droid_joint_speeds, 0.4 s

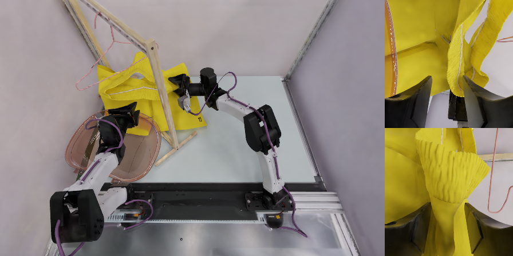R joints 32 128 101 18 -53 -90, 474 123 251, 9 99 -8, 11 7 99, 48. L joints 4 61 25 24 4 -90, 363 287 219, 98 1 -19, 19 1 98, 43. Camera -121 3 852, 51 3 -86, 1 -100 -3

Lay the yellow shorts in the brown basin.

[0.00, 0.00, 0.00, 0.00, 0.00, 0.00, 0.86, -0.03, 0.55, 0.12, 0.58, -0.01, -0.01, 0.49]
